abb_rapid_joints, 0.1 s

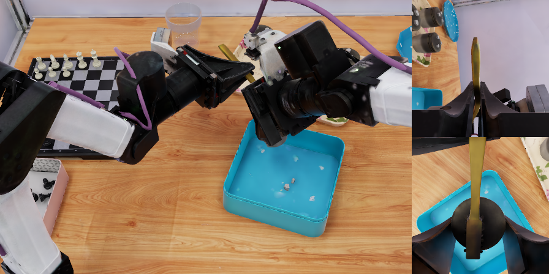R joints 43 85 61 -22 3 3, 288 -42 135, 54 44 -72, 64 -77 0, 56. L joints -30 96 38 57 14 -81, 358 9 195, 72 -69 -2, -9 -11 99, 7. Camera -245 9 765, 62 8 -78, 6 -100 -5
T_ROB_R: MoveAbsJ [43.5,85.0,61.1,-22.2,2.6,2.7], vmax, fine, tool0;
T_ROB_R: g_MoveTo 55.9;
T_ROB_L: MoveAbsJ [-30.1,95.7,37.9,57.1,13.7,-81.4], vmax, fine, tool0;
T_ROB_L: g_MoveTo 7.1;

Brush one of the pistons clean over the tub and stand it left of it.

T_ROB_R: MoveAbsJ [43.4,85.1,61.3,-21.9,2.7,2.9], vmax, fine, tool0;
T_ROB_R: g_MoveTo 40.4;
T_ROB_L: MoveAbsJ [-29.3,95.9,37.9,58.1,12.1,-80.8], vmax, fine, tool0;
T_ROB_L: g_MoveTo 0.0;
